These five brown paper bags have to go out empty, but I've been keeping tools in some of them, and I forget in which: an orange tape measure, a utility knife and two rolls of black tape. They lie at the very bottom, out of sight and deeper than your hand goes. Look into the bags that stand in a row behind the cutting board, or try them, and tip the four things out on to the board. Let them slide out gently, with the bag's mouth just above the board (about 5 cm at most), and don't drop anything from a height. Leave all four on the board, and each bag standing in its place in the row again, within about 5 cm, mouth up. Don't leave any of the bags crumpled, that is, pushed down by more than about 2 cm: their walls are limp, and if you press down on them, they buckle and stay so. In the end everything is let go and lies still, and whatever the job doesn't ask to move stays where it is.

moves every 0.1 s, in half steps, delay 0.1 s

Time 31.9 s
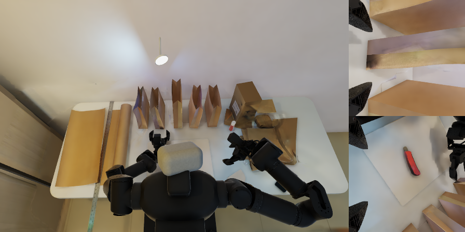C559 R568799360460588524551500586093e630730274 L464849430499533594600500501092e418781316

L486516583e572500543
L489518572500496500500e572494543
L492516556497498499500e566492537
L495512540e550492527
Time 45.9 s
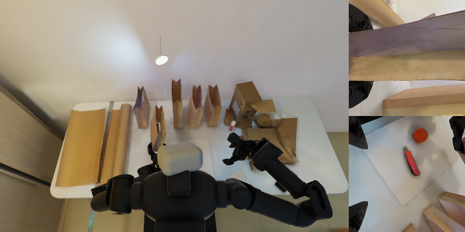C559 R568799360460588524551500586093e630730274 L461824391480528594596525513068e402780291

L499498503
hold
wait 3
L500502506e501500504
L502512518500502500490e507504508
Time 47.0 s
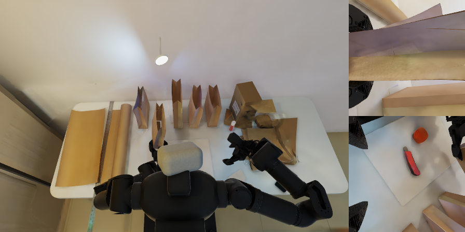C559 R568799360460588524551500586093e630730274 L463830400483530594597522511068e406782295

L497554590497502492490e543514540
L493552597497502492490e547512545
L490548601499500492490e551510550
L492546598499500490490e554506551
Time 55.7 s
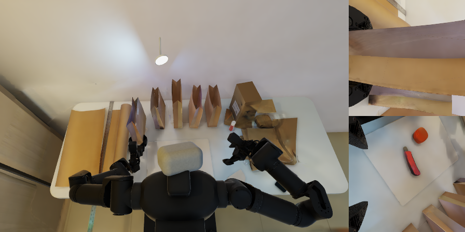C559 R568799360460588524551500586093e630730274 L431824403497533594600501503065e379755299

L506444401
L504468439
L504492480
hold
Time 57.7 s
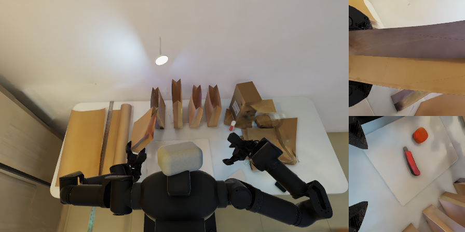C559 R568799360460588524551500586093e630730274 L429816388490529595584554493065e374746296

L497498503504506537490
L499498503504506537490
L501498502506508536490
L499498503506508536490
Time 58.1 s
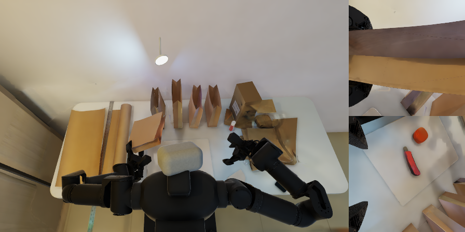C559 R568799360460588524551500586093e630730274 L427816388487523597566575491065e375748298

L496502501506506536490
L495500504506506536490
L496502501506508536490
L494500502509508537490
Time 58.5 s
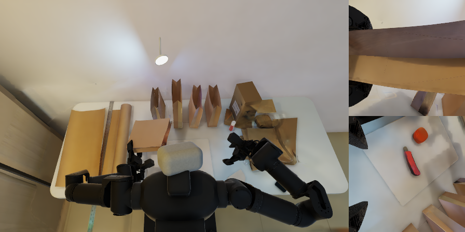C559 R568799360460588524551500586093e630730274 L427816388488515598543590492065e377752299

L494502502509506537490
L495502504509506537490e514524497
L497500503509506537490e513524494
L493506498508506535490
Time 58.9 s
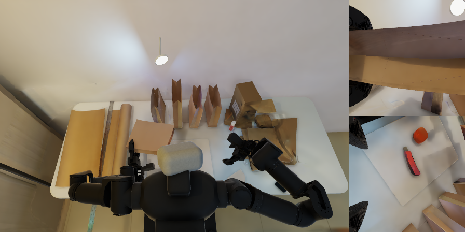C559 R568799360460588524551500586093e630730274 L426815389490505599517599496065e379755300

L494504500508506535490
L494506500509506537490
L497502503511508537490
L497502503511508537490
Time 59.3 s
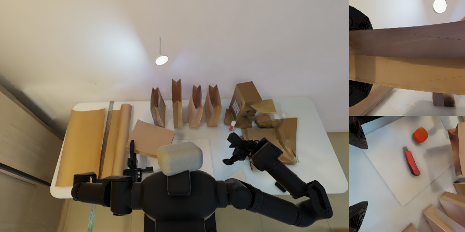C559 R568799360460588524551500586093e630730274 L425816389494497600491600503065e382759301

L497502503510504535490
L501502502512500534490e522530497
L503500501510500530490e521528493
L499506496506498523490
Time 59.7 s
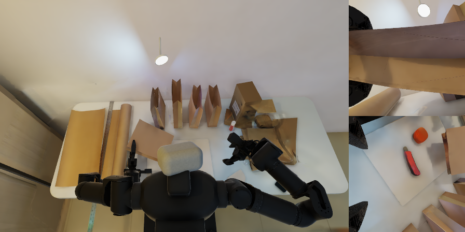C559 R568799360460588524551500586093e630730274 L424815389499488599466594511065e385763302

L497502499507500519490
L502502499506502517490
L500500500505500515490
L501498502505500513490
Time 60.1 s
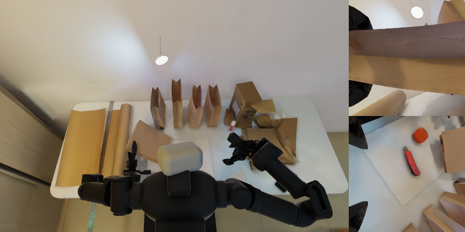C559 R568799360460588524551500586093e630730274 L424816389501484599454588515065e387766302

L508492499504500511490
L512486498504500511490e507508495
L516482499503500509490e504508494
L513486495503500508490
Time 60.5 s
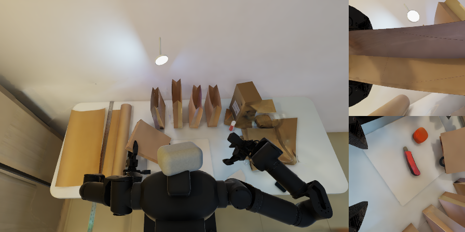C559 R568799360460588524551500586093e630730274 L425814389502481598447583517065e389767302

L515488495503500508490
L513488495503500508490
L503492497
L489500498
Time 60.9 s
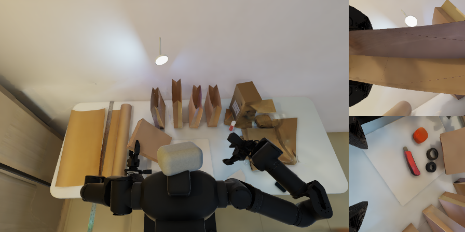C559 R568799360460588524551500586093e630730274 L428810388503479598443580519065e389768301

L479488505
L475480508
L468474511
L465472514e476474485
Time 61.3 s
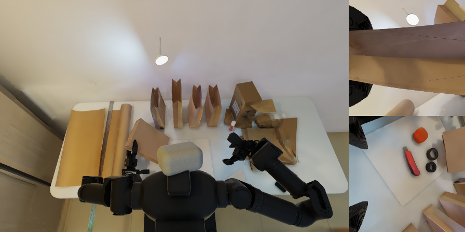C559 R568799360460588524551500586093e630730274 L424808389503480598443580518065e387766299

L476482510e484486484
L489496499
hold
hold
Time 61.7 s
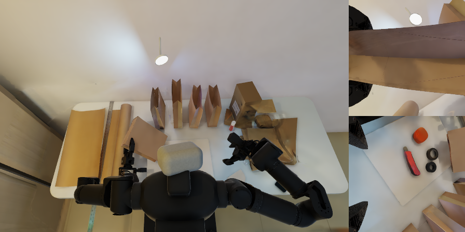C559 R568799360460588524551500586093e630730274 L421806390503480598443580519065e384763297

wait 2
L503506501499500498490e502502499
L511520502494500489490e505508496
L525540500488500477490e510516492
L540558499482500466490e517524488
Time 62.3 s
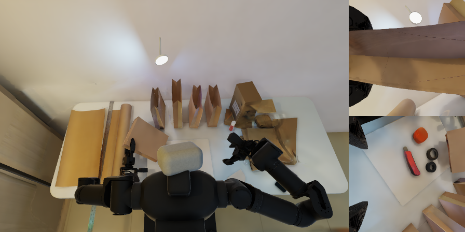C559 R568799360460588524551500586093e630730274 L422809391502482598447583516064e385765297

L554566496480500454490e523530481
L563572493479498444490e529536475
L572570488478494438490e536540469
L577564484478490429490e540540463
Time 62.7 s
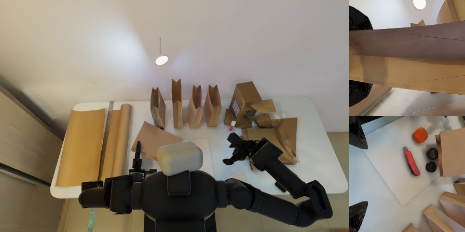C559 R568799360460588524551500586093e630730274 L434823389498498600479598502064e390770293

L578552481481488422490e541538454
L571536484485482419490e544536449
L556524485486476418490e544532444
L540508488493470418490e545526440
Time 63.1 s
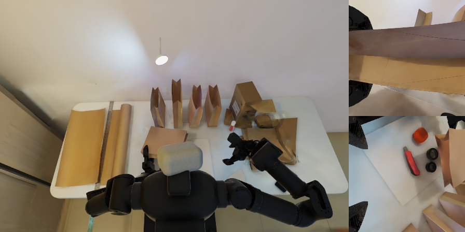C559 R568799360460588524551500586093e630730274 L450834386492515599536592488064e398778283

L518500490495466419490e545522436
L493494492499462424490e543514434
L468490492502458432490e542510437
L450490490503456440490e539504440
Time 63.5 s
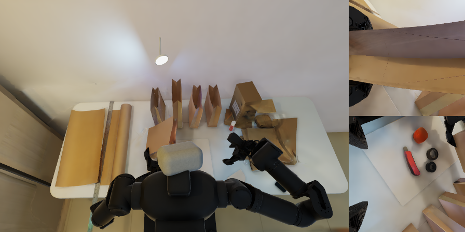C559 R568799360460588524551500586093e630730274 L453834384481526595583556502064e407782271

L438492485503458448490e534500446
L435494484505462458490e528498452
L437496482506466468490e524496460
L450498483505474477490e519496470
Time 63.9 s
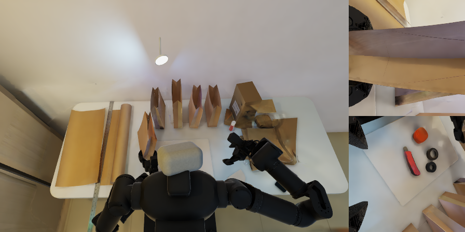C559 R568799360460588524551500586093e630730274 L442832381465532588593524528064e413782261

L469500490502484487490e511498482
L486500496501494496490e504498492
hold
hold
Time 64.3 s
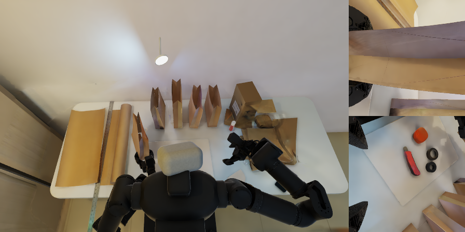C559 R568799360460588524551500586093e630730274 L436832379460534585592516537064e416782258

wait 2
L500504506e501502504
L497512528503504501490e506510517
L492522562503508501490e512518534
L480530589503510503490e516524554
